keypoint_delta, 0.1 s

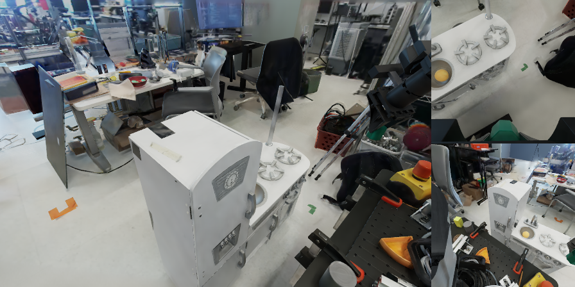R 499 329 552, -10 85 51, 97 -2 22, 35. Camera 997, 0 57 82, 100 -1 0

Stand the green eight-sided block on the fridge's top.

R421493533522503493452505482
